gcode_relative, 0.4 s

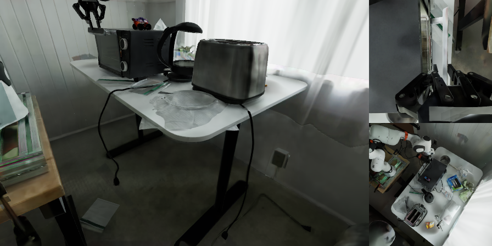R 383 336 213, 4 -18 -98, -100 -4 -3, 29. Camera 115 -648 236, 56 67 -49, 78 -63 2

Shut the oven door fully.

G91 G1 X9.4 Y0.9 Z1.0 A0.0 B0.5 C0.0 S29.0
